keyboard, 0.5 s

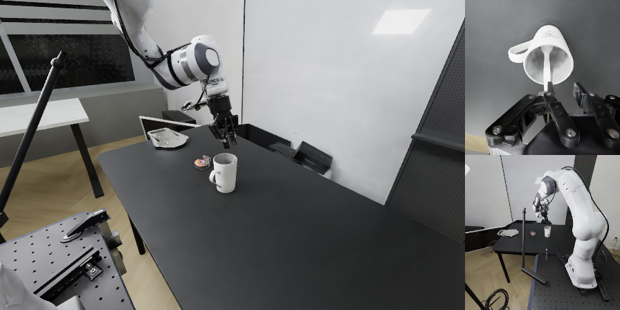R -9 338 704, 24 94 -23, 59 4 80, 34. Camera 518, 0 48 88, 100 0 0

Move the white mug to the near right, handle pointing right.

> d7 f6 w10 i6 e2 j10 x1
